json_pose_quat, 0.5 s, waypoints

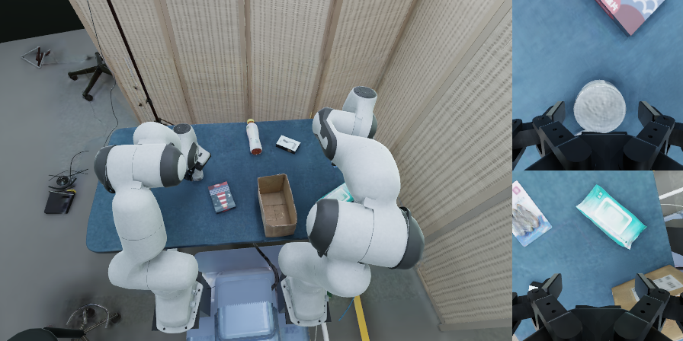R 424 -390 304, 0 1 -100, -95 31 0, 85. L 526 214 41, 0 0 -100, -88 48 0, 85. Camera -197 -32 1198, 53 -4 -85, -4 -100 1
{"right": {"position": [0.424, -0.390, 0.304], "rotation": [0.003, -0.585, 0.811, 0.001], "gripper": 0.085}, "left": {"position": [0.526, 0.214, 0.041], "rotation": [0.001, 0.511, -0.859, -0.001], "gripper": 0.085}}

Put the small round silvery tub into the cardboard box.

{"right": {"rotation": [0.003, -0.584, 0.811, 0.002]}, "left": {"position": [0.529, 0.214, 0.025], "rotation": [0.000, 0.510, -0.860, 0.001], "gripper": 0.041}}
